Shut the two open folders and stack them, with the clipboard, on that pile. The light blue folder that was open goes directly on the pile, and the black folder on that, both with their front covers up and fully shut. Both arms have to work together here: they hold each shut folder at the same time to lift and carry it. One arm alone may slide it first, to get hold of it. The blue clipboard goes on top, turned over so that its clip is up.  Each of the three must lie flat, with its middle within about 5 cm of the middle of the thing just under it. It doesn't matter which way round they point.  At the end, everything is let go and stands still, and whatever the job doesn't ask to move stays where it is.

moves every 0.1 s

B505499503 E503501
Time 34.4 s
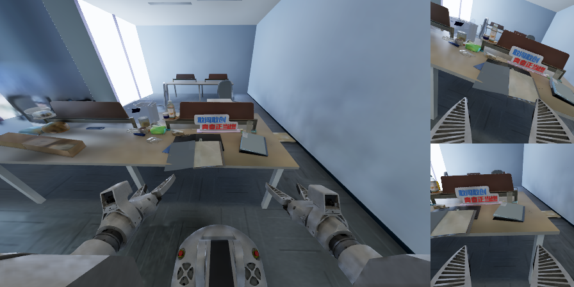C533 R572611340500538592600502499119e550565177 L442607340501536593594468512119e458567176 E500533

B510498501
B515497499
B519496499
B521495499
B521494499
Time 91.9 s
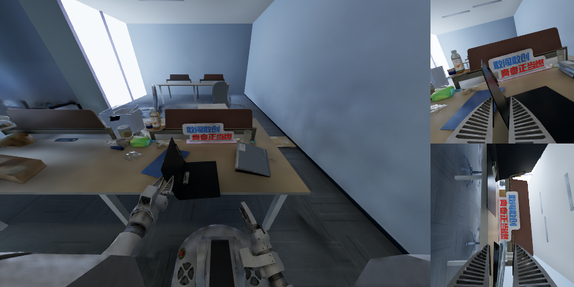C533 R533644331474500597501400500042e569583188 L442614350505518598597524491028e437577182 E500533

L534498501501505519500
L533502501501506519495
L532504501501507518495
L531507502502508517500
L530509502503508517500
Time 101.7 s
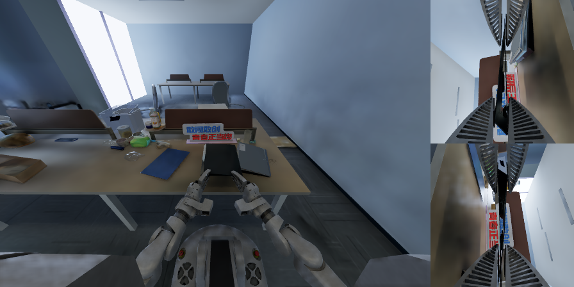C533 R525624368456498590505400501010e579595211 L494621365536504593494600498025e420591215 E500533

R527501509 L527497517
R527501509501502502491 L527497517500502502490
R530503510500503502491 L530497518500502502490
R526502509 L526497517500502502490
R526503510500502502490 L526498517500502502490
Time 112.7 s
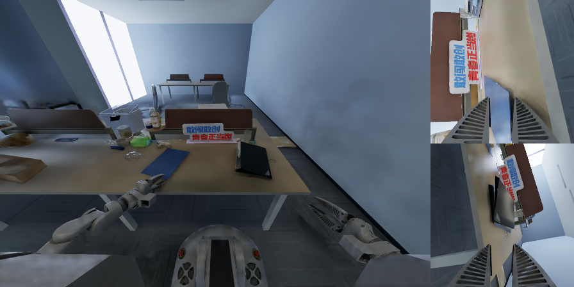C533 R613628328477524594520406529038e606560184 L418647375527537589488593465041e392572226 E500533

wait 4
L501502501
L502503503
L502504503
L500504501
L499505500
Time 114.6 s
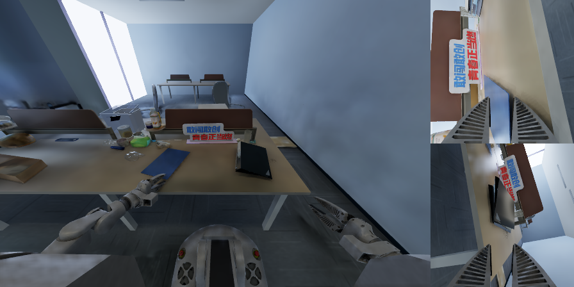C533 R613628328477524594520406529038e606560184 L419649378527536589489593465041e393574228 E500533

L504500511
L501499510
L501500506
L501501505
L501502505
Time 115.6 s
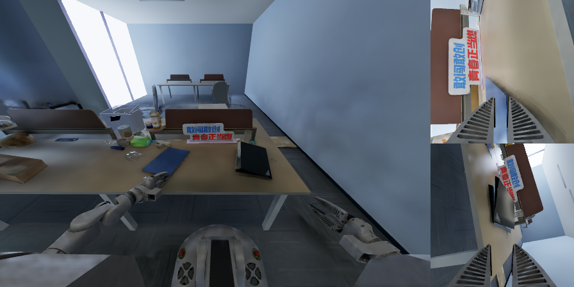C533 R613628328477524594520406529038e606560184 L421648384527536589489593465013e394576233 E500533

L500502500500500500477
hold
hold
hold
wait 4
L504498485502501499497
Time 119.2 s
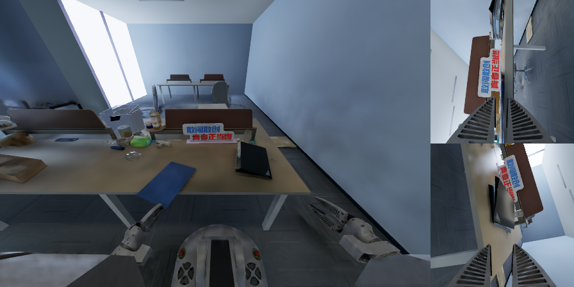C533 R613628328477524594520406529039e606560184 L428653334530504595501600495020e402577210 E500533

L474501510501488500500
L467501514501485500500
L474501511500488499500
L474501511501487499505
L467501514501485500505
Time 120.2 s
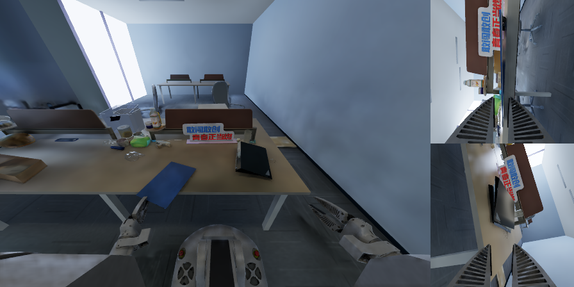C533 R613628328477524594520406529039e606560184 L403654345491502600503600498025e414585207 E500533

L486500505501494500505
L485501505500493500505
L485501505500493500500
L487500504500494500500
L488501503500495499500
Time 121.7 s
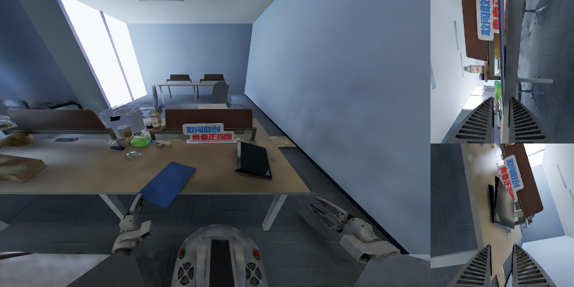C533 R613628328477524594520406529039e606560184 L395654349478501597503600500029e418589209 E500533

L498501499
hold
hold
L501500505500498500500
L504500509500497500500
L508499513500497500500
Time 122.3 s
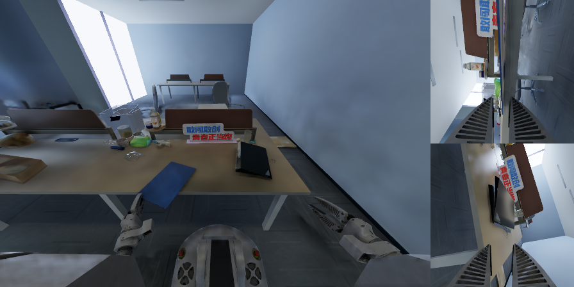C533 R613628328477524594520406529039e606560184 L394654350474501596503600499029e420590210 E500533

L509499514500497500500
L506499509500499500471
L504499504500500500471
L503500502500501500488
L503499501
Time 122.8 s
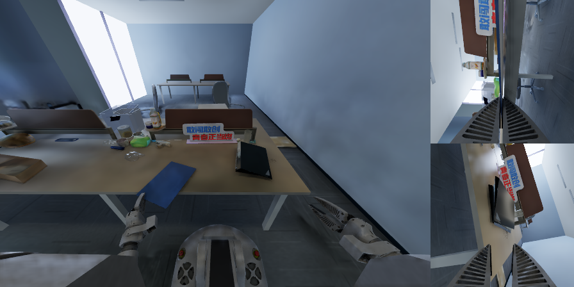C533 R613628328477524594520406529039e606560184 L395654353472502596504600499002e422591212 E500533

L503499501
L503499501
L509482503506501495498
L515465505512502491498
L519462505513504488497
L521469504512505487497
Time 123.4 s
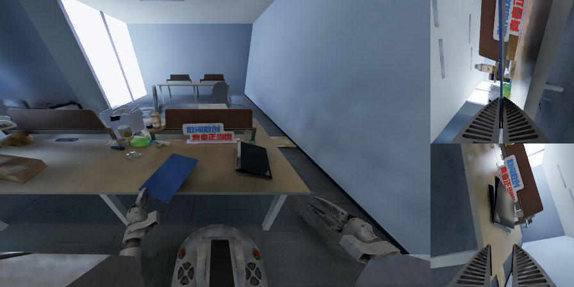C533 R613628328477524594520406529039e606560184 L400644355474493596514598511002e423591211 E500533

L525476504510507486497
L528482505508508486497
L530484506507510486497
L531486507507511485497
L531487507506511485497
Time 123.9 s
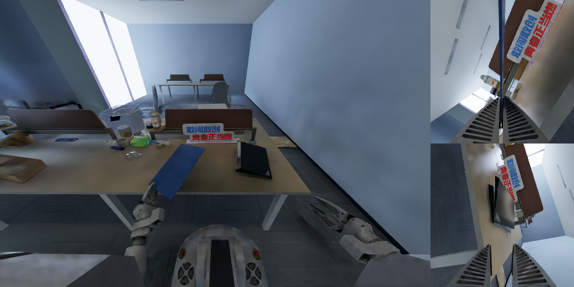C533 R613628328477524594520406529039e606560184 L416635357487484598542588520002e421591213 E500533

L530487507505511486497
L530488507504511486497
L531488507504511485497
L531488507504512485497
L530488507504512486497
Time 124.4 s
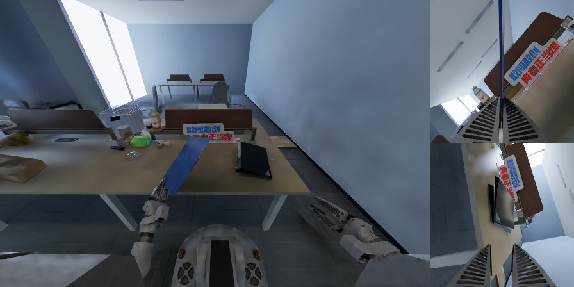C533 R613628328477524594520406529039e606560184 L432629360502478598567573515002e419592218 E500533

L530487508503512486497
L530487508503512485497
L530486507503512485497
L530487507502512485497
L530486507501512485497
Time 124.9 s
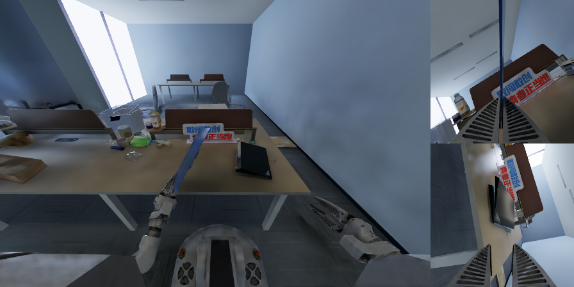C533 R613628328477524594520406529039e606560184 L446625363514473595584555503002e419594226 E500533

L529486507501512486497
L529486507501513486497
L530487508501513485497
L530487508500512486497
L530487508499512486497
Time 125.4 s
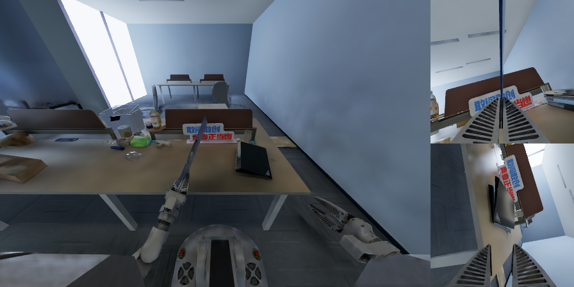C533 R613628328477524594520406529039e606560184 L462620366527469591593531482002e420595238 E500533

L531488507498513486497
L532490506497513487497
L533491506497512487497
L534491506496511487497
L534492507495511488498
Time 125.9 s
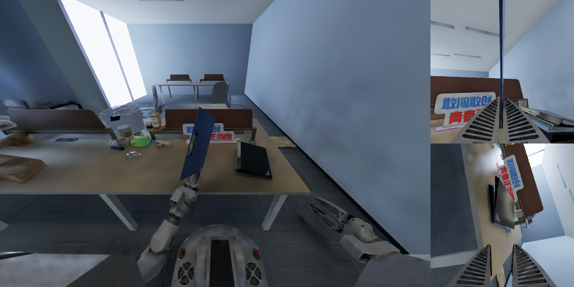C533 R613628328477524594520406529039e606560184 L480616369540466585591503459002e422595247 E500533

L535495507493512488498
L522497505496507493498
L522497504496506493498e507503498
L530499505493508490498e508504498
L525500502494507492498
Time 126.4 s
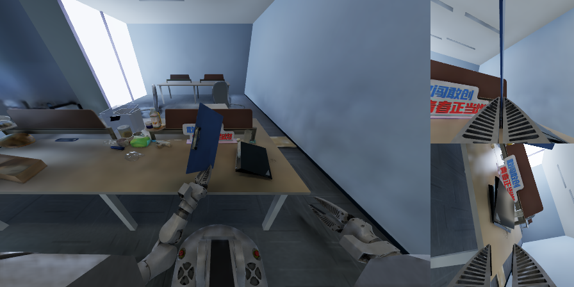C533 R613628328477524594520406529039e606560184 L494615371547468582583485447002e424596249 E500533

L526501501494507493498
L531501504492508490498
L527500503493506493498
L527499503493506493498
L532502503491507491498
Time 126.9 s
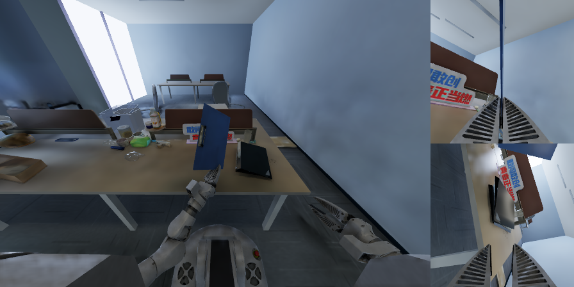C533 R613628328477524594520406529039e606560184 L507616373552472581574467441002e426597250 E500533

L527502502492506493498
L528500503492506493498
L533503503490507492498
L530502502492506493498e510503499
L530500502492505493498e512504499
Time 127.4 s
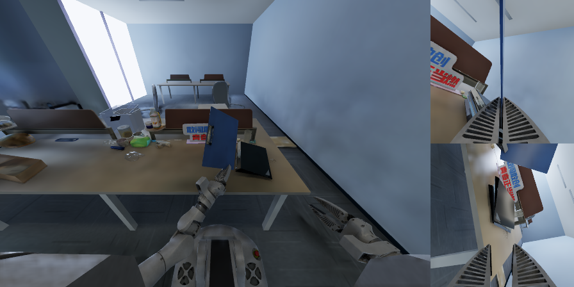C533 R613628328477524594520406529039e606560184 L522618374557477579562450440002e429597252 E500533

L535504502489506492498
L530504501491505493498
L529501503491505493498
L534503503489506492498
L531502502491505493498
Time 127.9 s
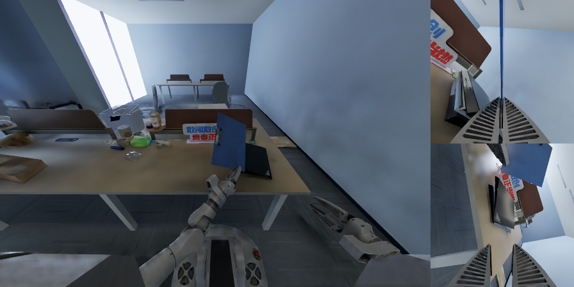C533 R613628328477524594520406529039e606560184 L537621375562483577549433445002e434598254 E500533

L530501503491504494498
L534503503489505493498
L530501502491505494498
L530503503490504494498e517502502
L534507503487504493498e521502502
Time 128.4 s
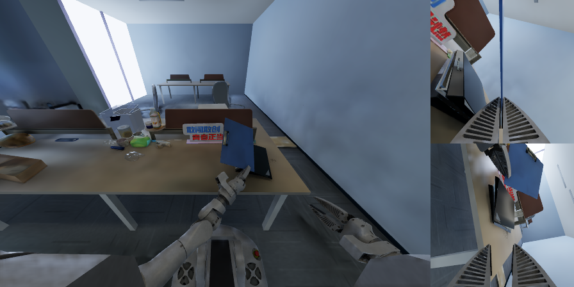C533 R613628328477524594520406529039e606560184 L551623376566490574538419455002e440599257 E500533

L529505500490503494498
L528507500490502495498
L532510502487502495498
L528506500490503496498
L525505500491502497498
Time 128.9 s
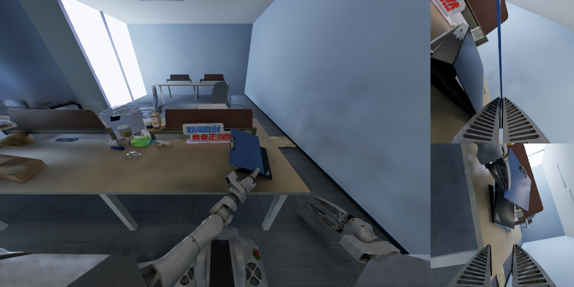C533 R613628328477524594520406529039e606560184 L564627377568498573531410468002e447599258 E500533

L524509501490501497497
L525508500490501497497
L516503500494501498497
L513503499495500498497
L512506499495500498497
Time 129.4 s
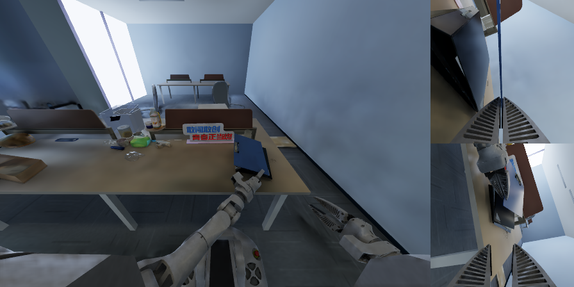C533 R613628328477524594520406529039e606560184 L573631377569505573527406481002e453598260 E500533

L513505499495500498497
L511503500495500499497
L509502500496500499497
L508501500
L507502500497501499497
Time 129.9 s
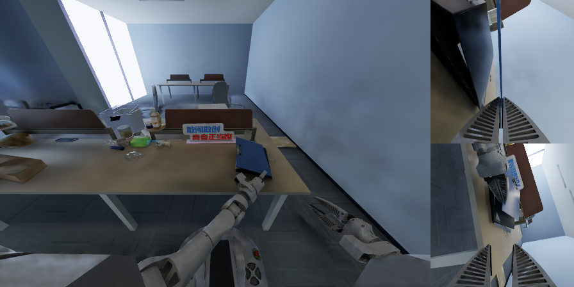C533 R613628328477524594520406529039e606560184 L576634377568509572526404487002e456598261 E500533

L507502500497500499497
L507501500497500499497
L505501500
L502499501
hold
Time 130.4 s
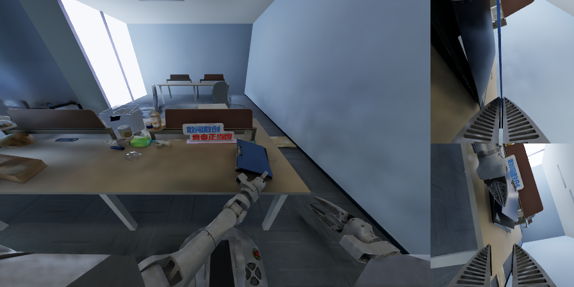C533 R613628328477524594520406529039e606560184 L578635377569511572526404490002e458597262 E500533

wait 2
L502508500499501500497
L502516500499502500497
L502514500
L501511501500502500497
L501509501
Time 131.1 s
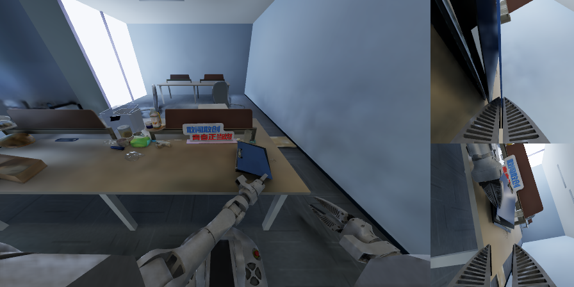C533 R613628328477524594520406529039e606560184 L579641377571512570526404491002e459596265 E500533

L501509501
L502507500500501500497
L501505501
L500503501500501499497
L500502500498501501514
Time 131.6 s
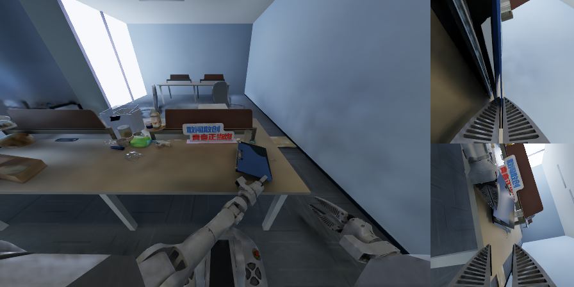C533 R613628328477524594520406529039e606560184 L580644377572513569526404491003e459595267 E500533

L499502498495500504507
L499502496494500506515
L499502494493500506509e490502497
L499502495496500504506e493501500
L498500499
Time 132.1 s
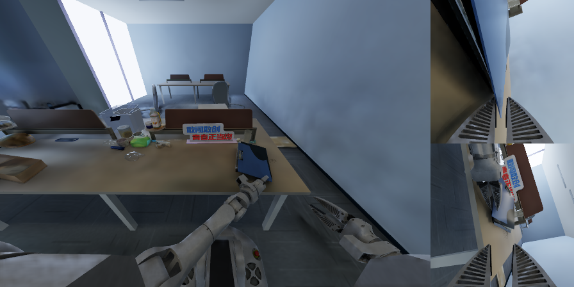C533 R613628328477524594520406529039e606560184 L580645375570524567533406499018e457596266 E500533

L498501501
hold
hold
hold
L493500489
L487499476
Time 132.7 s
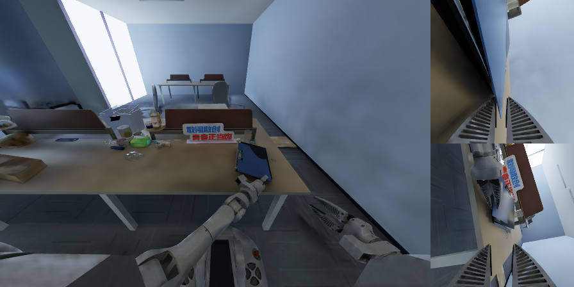C533 R613628328477524594520406529039e606560184 L578644373570524567533406498018e454597263 E500533

L480498470500500500506
L475498471499501500506
L471496475499501500511
L472495479499500500508
L477496482499500500505
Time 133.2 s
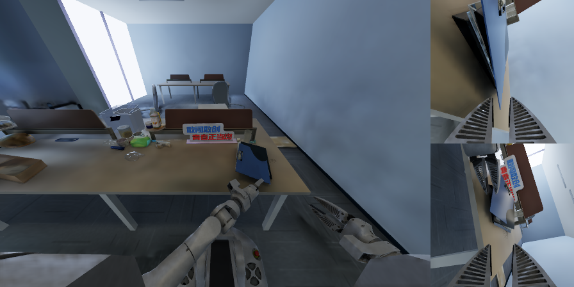C533 R613628328477524594520406529039e606560184 L566641364570523568533406498030e443600251 E500533

L488499488
L490500490499501500509
L489498491499501500509
L488499491500501500505e492500485
L491499491e495500486
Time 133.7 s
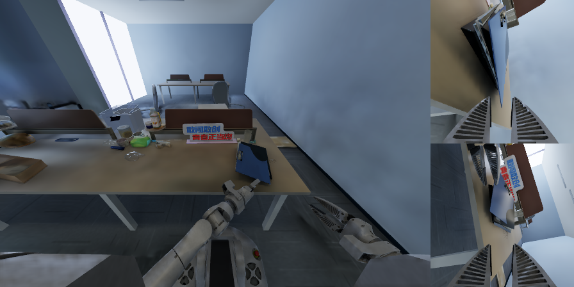C533 R613628328477524594520406529039e606560184 L559639360570524568534406498038e437600246 E500533

L496499490
L496499493
L495500494
L496500494
L496500494
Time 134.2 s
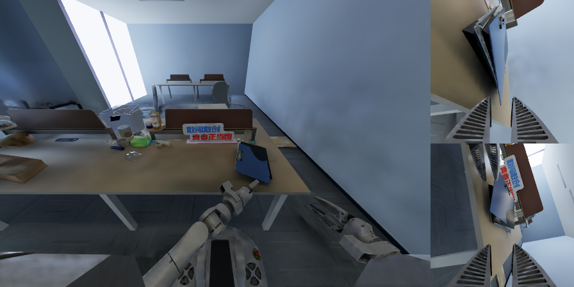C533 R613628328477524594520406529039e606560184 L557637358570523567534406498038e435600243 E500533

L495501495
L498501496
L500502497
L501502497
L501502497
L501502497
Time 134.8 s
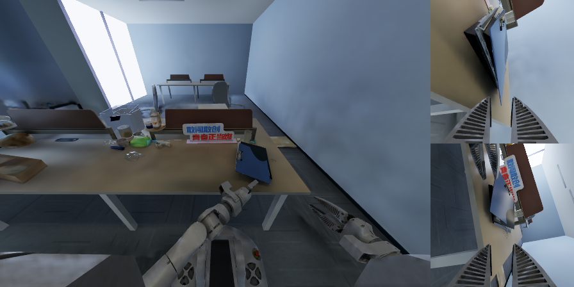C533 R613628328477524594520406529039e606560184 L556637357570523567534406498038e433600242 E500533

L501501497
L500501498
hold
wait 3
L504503512502501497500
L508507524505502495500
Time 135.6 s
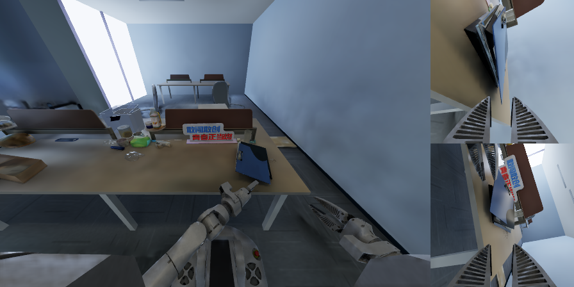C533 R613628328477524594520406529039e606560184 L557639359572521566531405496038e434599244 E500533

L508507531505502495494
L508504532505501495494
L509501529503501497495
L508500526
L506497518502500499500
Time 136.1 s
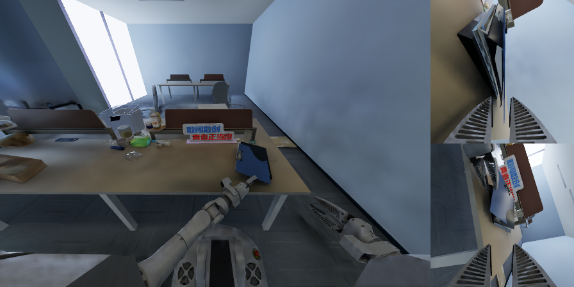C533 R613628328477524594520406529039e606560184 L560642372574514566526404491032e440599257 E500533

L504497509502500499468
L502498503501500500468
L501497502501500500487
L500498502
L500498502
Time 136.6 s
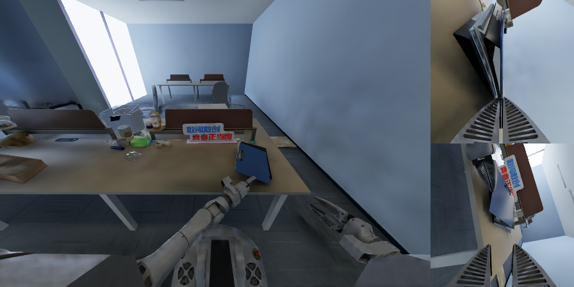C533 R613628328477524594520406529039e606560184 L560642373574513566525404490002e441598259 E500533

L500498502
L502499507
L503499511501499500498
L503499511e510500504
L503499509
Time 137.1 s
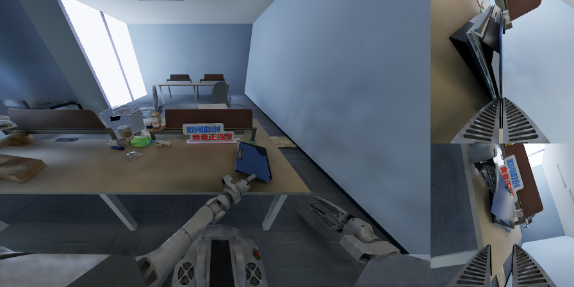C533 R613628328477524594520406529039e606560184 L561641376573512567525404489002e443598261 E500533

L504499506500499499498
L504499505
L503499506
L502499507501499500498
L501499505
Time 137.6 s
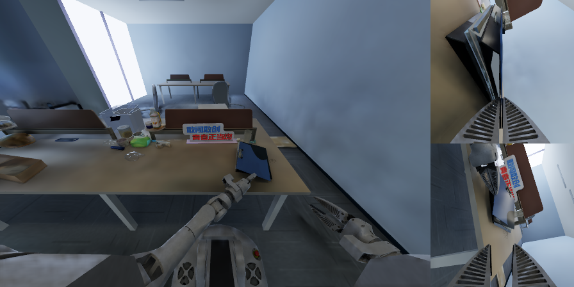C533 R613628328477524594520406529039e606560184 L563641378573511567525404490002e445598262 E500533

L500500502501499500528
L499501500500499500528
L499501500500500500520
hold
hold
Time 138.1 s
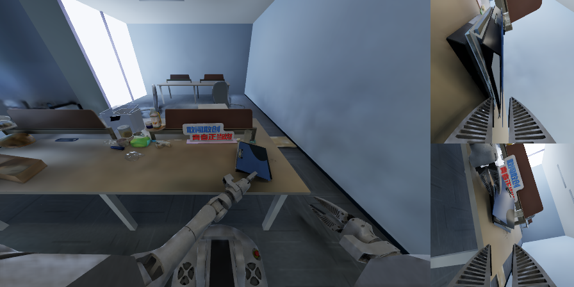C533 R613628328477524594520406529039e606560184 L562642379573511568525404489028e446598262 E500533

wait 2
L494500486
L488500472
L482502465499500501505
L479503469499500501505
L481502474
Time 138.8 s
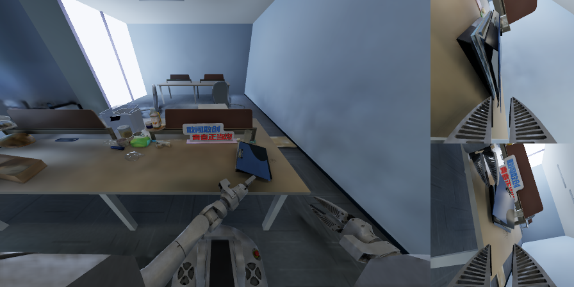C533 R613628328477524594520406529039e606560184 L557640369573511568525404488032e439600252 E500533

L484503479499500500507
L487502483499500500507
L489501486499500500505
L491501489
L492501491
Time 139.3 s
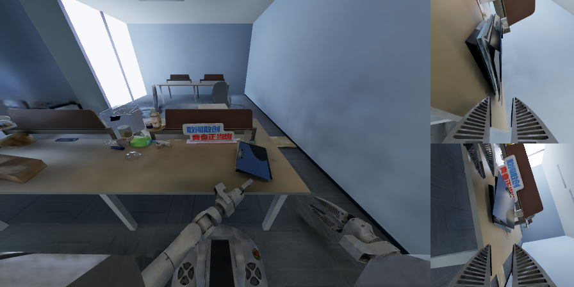C533 R613628328477524594520406529039e606560184 L550639361573511568525404489039e433599244 E500533

L494501492
L495502493
L495502494
L495501494
L496500494
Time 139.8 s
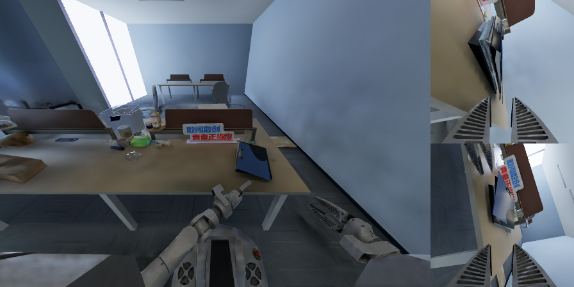C533 R613628328477524594520406529039e606560184 L547639359572511568525404489039e430599241 E500533

L497500495
L498501497
L499501498
Le503501495
Le503501495
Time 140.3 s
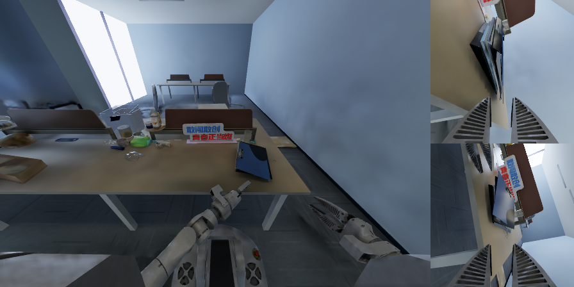C533 R613628328477524594520406529039e606560184 L546640358572511568525404489039e430599240 E500533

L503500497
L501500499
hold
hold
hold
hold
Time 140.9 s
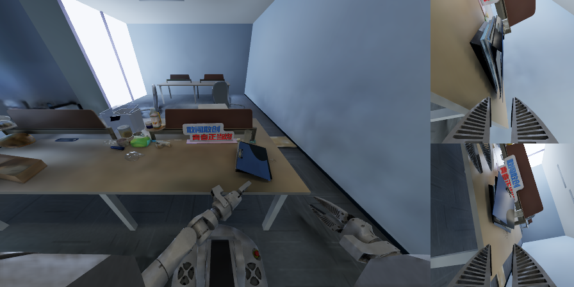C533 R613628328477524594520406529039e606560184 L547640358572511568525404489039e430599239 E500533

hold
hold
hold
hold
hold
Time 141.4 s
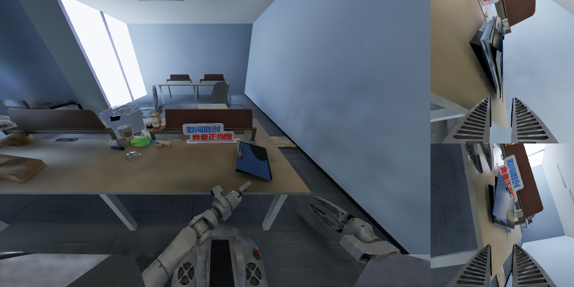C533 R613628328477524594520406529039e606560184 L547639358573511568525404489039e430599239 E500533

hold
hold
hold
hold
hold
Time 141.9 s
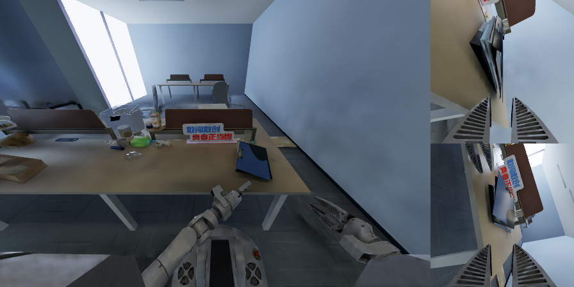C533 R613628328477524594520406529039e606560184 L547639358573511568525404489039e430599239 E500533

done
